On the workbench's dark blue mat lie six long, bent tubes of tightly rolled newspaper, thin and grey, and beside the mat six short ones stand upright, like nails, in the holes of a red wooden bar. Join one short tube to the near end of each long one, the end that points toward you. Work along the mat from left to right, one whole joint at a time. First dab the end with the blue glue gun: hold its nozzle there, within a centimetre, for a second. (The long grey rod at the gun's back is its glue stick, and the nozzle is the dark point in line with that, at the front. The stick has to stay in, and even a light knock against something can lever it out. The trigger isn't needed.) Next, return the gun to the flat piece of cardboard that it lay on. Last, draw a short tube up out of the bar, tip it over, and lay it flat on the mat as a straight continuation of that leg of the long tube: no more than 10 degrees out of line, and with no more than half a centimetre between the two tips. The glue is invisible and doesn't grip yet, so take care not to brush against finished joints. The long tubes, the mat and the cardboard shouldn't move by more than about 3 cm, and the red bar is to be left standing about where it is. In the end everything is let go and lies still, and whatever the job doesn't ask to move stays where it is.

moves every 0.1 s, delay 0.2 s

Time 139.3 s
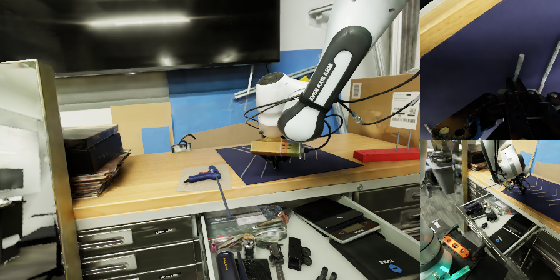C513 R558571430518588543408500539002e585449316

R500500499500500500494
hold
hold
hold
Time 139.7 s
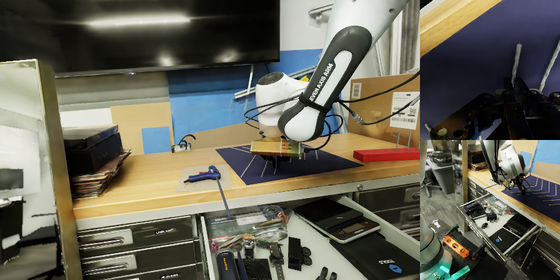C513 R558571430518588543408500539006e585449316

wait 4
R500499499500500500514
hold
R500492499
R500484499500500500491
R500471499500500500530
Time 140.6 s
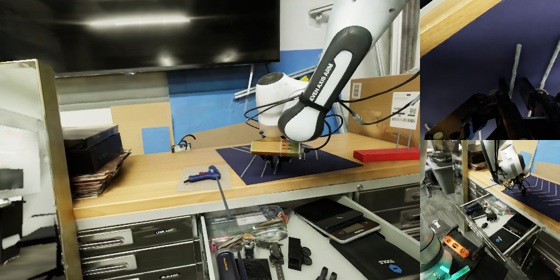C513 R558571430518588543408500539019e585449316

R500458498499500500533
R502453496498500500537
R504453494497500499528
R505467492497500498518
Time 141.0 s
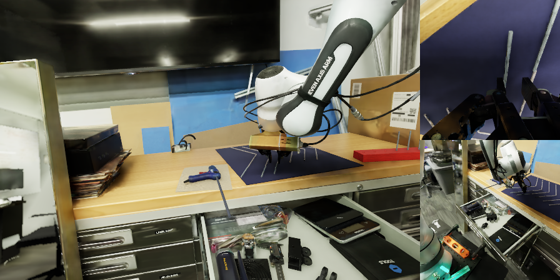C513 R557565432517588545408498539027e585447314

R505482491497500498510
R505494490496499499500
R505500490496499499500
R505500490496499499500
